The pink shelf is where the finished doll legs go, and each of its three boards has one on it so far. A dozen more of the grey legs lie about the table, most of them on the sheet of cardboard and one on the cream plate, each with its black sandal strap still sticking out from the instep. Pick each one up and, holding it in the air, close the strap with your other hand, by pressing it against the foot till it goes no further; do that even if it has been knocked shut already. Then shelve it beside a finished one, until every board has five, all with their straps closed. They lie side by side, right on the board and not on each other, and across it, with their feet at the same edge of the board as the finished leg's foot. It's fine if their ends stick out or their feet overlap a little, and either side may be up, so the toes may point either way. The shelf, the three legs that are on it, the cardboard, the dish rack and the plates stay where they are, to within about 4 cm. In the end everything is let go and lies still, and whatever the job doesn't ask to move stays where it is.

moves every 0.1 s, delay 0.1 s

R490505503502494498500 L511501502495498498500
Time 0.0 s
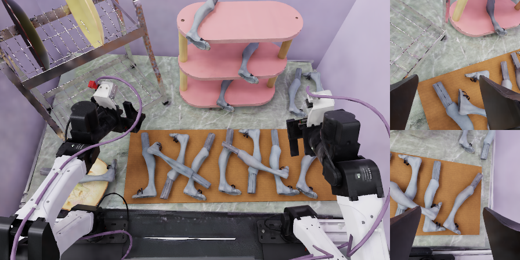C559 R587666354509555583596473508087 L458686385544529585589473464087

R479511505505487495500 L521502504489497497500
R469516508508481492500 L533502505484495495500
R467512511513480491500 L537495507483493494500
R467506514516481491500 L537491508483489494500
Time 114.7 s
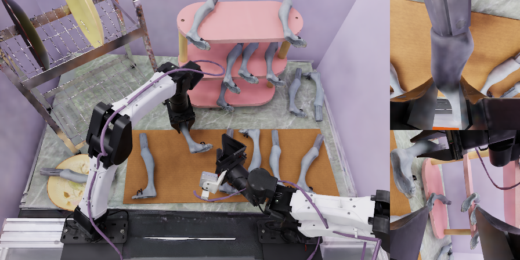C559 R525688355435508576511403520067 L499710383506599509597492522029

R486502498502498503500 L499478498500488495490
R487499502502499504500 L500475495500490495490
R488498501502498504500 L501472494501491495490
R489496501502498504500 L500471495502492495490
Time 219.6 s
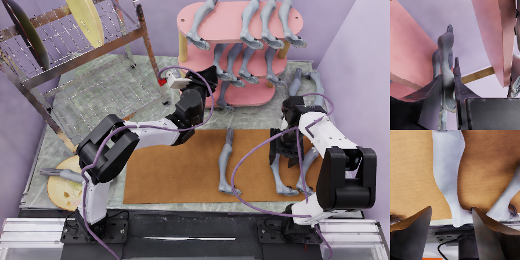C559 R582720356500600504599500485058 L521668416511486598539410483018

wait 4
R497513504 L498505502502499504490
R495523506499500500500 L496510504503498508490
R495526507 L496511504504498509490
R496529504 L497515504503498506490
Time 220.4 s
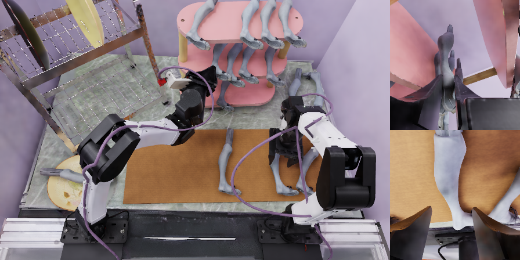C559 R582722357500600504599500485058 L520669417510486599541411483018

R498526504 L499516503502500503490
R499523503 L500516502
R499519503 L499516501
R499516502 L499514500
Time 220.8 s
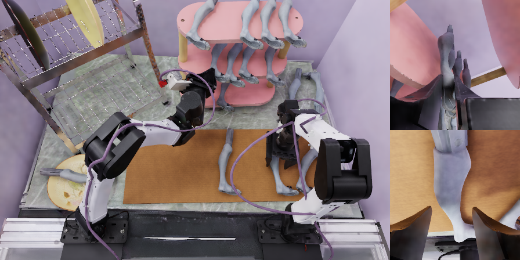C559 R581728357500600504599500485058 L520674419509486599544412483018

R499513501 L500513499
R499513499 L500514499
R499511498 L500516499500501503490
R499510497 L500517499500501503490
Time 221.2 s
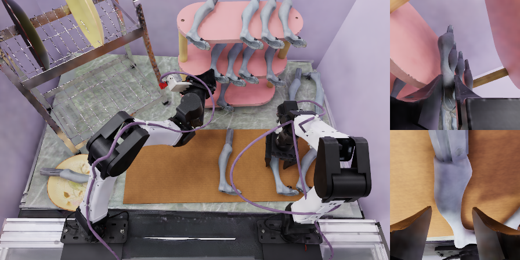C559 R581730358500600505599500485058 L520676420509485598543412483018

R499509498 L500515498500501503490
R499509498 L500512497500501503490
R499509497 L499509497500501503490
R499507497 L499506496500501503490
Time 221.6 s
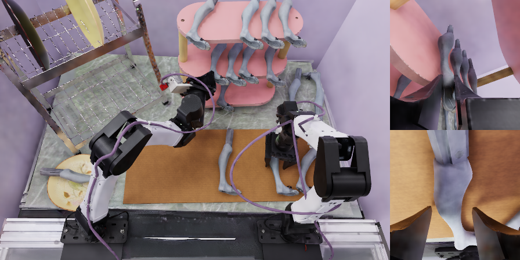C559 R581731358500600505599500485058 L520678420508486599544412483018

R499504498 L499506496
L499506496
L499506497
L500503497
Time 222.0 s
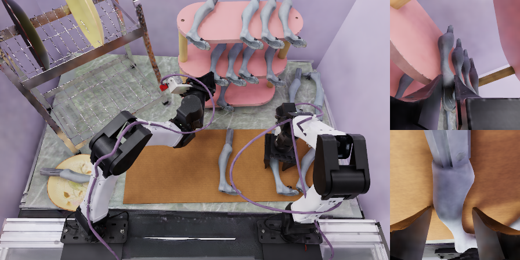C559 R581732358500600503599500484058 L520679420509486599545412483018

L501502498
L501502499
hold
hold
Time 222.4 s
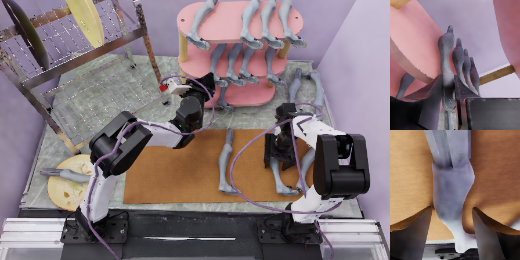C559 R581732358500600504599500484058 L519679420509485598546413483018

hold
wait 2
R500500499500500500460 L500501500500500500514
R500500500500500500460 L500501500500500500513
R500500500500500500460 L500501500500500500512
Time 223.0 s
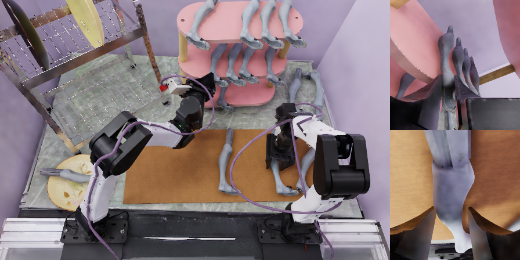C559 R581732358500600503599500484037 L520679420510485598546413482024

R501499500500500500471
R501499500500500500471
R501499500500500500471
R500499500
R500499500 L500502496
L500503492
L500503493
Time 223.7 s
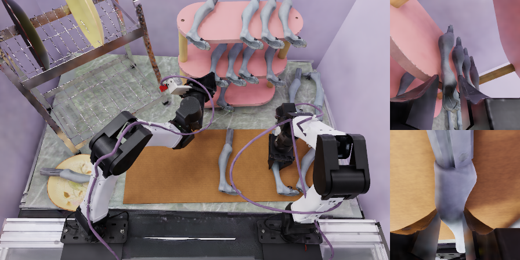C559 R581732358500600503599500484029 L519680419510485598546413482030

L500500495
L500499497499500500537
L501499497499500500537
L501499497499500500526
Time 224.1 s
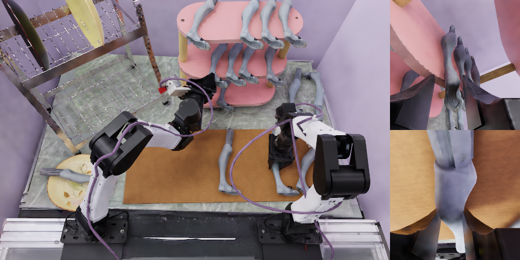C559 R581732358500600503599500484029 L519681419510485598546413482054

L501497498
L501497498
L501497498
L501497498
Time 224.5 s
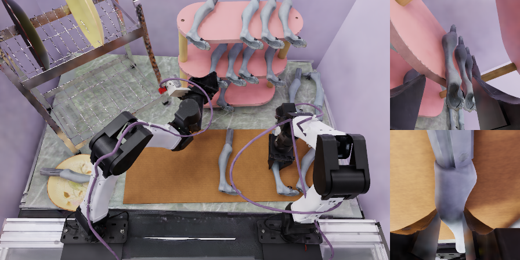C559 R581732358500600503599500484029 L519681419510485598546413482067

R500494501 L498494496501499499500
R500489502 L496492494501498498500
R500480502 L494494485501497498500
R500471503 L494496476502498498500
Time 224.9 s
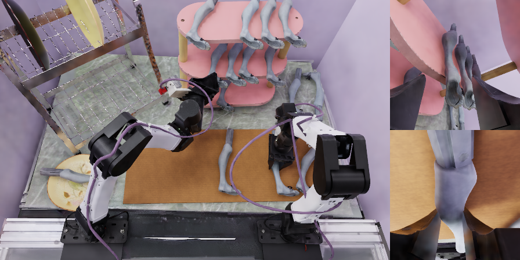C559 R581732357500600502599500484029 L519681417510486599547413483067

R498461508503501500490 L494499465501499497500
R495456510504502500490 L494499459501499497500
R495460508503502500490 L494497464502499496500
R487465508502505501490 L495496464501500496500
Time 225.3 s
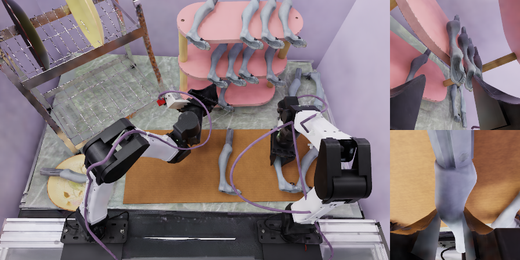C559 R580724358500600503599500484029 L518684406511489599547413485067

R481469508501507501490 L496499464500501496500
R476470512501510501490 L497503460498503497500
R480475511501509501490 L499500468499503496500
R476479513501512502490 L499500468498504495500
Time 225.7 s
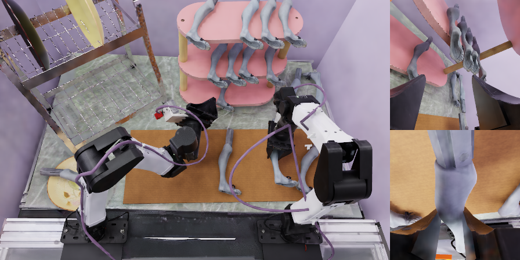C559 R575715361500600504598501480029 L518685393514491599547413485067

R472484513499514502490 L499502467497504495500
R465483517499515503490 L499506460496505496500
R470485516500513502490 L501505468497504497500
R469485517501515503490 L500508469496505498500
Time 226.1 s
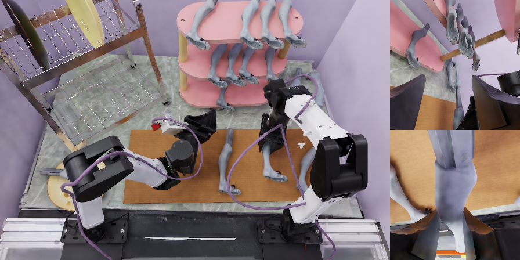C559 R567711365499600503596502470029 L518685381520493598544411485067

R467485517501516503490 L499511468495505499500
R460484520501518503490 L498514461494506499500
R466487517501514502490 L501510468495505499500
R466487517501516503490 L500512470495505499500
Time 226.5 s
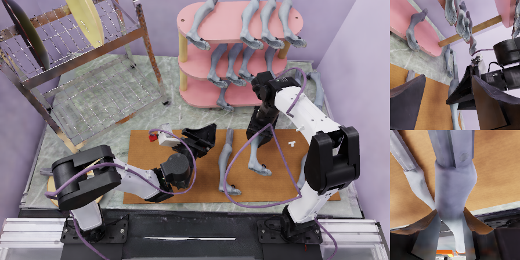C559 R557708369498600504591504459029 L518686369527496596541410484067

R465486517501517503490 L498515471495505499500
R462484519501518503490 L496518467494505500500
R467486518501516503490 L499515471495505499500
R471487515501515503490 L499512483496503499500
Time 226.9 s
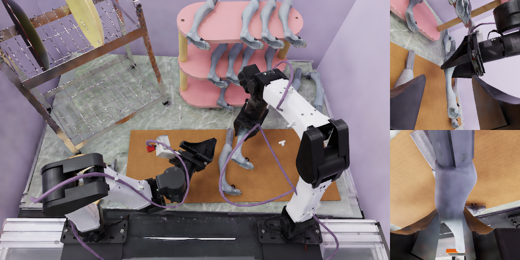C559 R547705374496600505585506448029 L518689358535499594539409485067

R478489513500514502490 L498512493496501500500
R480488513501513502490 L499513497497501501500
R482489512501511502490 L500511497497501501500
R484491509501509502490 L501510497498502501500
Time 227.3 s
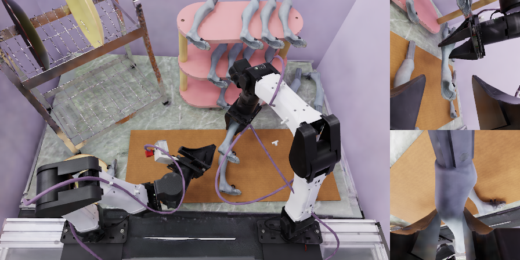C559 R540702378495600506578507438029 L517690354537501593538408486067

R487492508501507501490 L501510497498502501500
R489493508501506501490 L501509498
R489492509501506501490 L502509498
R489492509502505501490 L503508497498502500500
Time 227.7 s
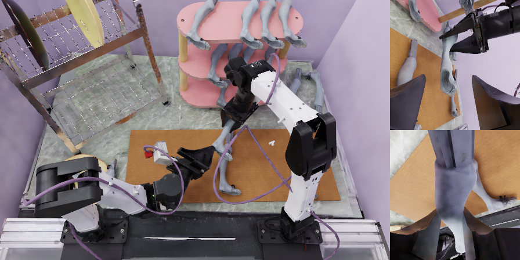C559 R537701380495600506574507433029 L517691354538502593538408487067

R490492508502505501490 L503508497498502501500
R492494507502504501490 L502508498498502501500
R495495505501503501490 L502508498
R496495505 L502507499
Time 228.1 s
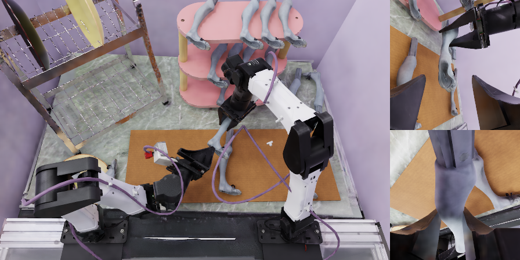C559 R535700381495600506572508431029 L517692353538503592537408487067

R497495505 L503507499
R497495505 L502507499
R497495505 L502506500
R497496505 L501505500
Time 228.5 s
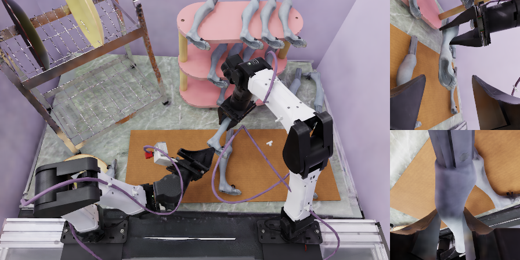C559 R534700381495600506571508430029 L517692353539503592537408488067

R498498503 L501505500
L500505501
L500504501
hold
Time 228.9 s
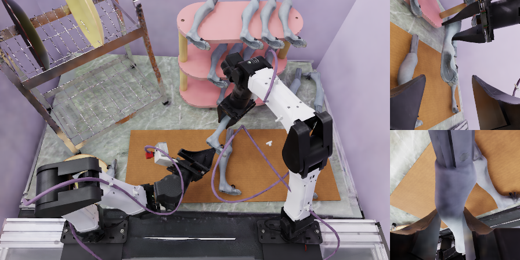C559 R534699382494600507570509430029 L518693353540504592538408488067

hold
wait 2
L503499506500502499500
L507499512501503499500
L509499517501503499500
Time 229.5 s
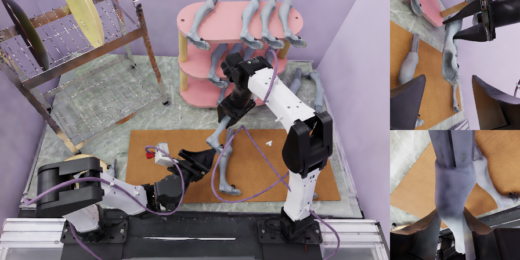C559 R534699382494600507570509430029 L518694353541505591539409488067

L509496519
L510488514502502496500
L512482512503502495500
L512480511503501494500
